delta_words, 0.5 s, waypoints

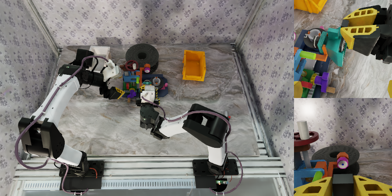R -9 758 487, 2 -2 100, 100 4 -2, 18. L -127 708 471, 79 59 16, 21 -1 -98, 80. Camera 947, -1 87 49, 100 1 0

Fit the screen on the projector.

R left 1 down 12 away 1 tipleft 1 close 3 L right 0 tipaway 0
